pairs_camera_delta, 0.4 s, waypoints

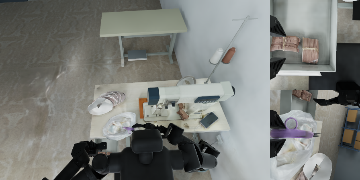R -11 316 1208, -87 15 47, 4 -93 36, 24. L -282 518 1193, 12 56 82, 7 82 -57, 48. Camera 1262, -3 -55 -84

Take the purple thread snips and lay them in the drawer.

R: position x=-106 y=+28 z=-19 rotation rx=-0.3 ry=-1.2 rz=-7.0 grip=-24 | L: position x=+26 y=-131 z=-78 rotation rx=+2.1 ry=+2.2 rz=-10.5 grip=-4
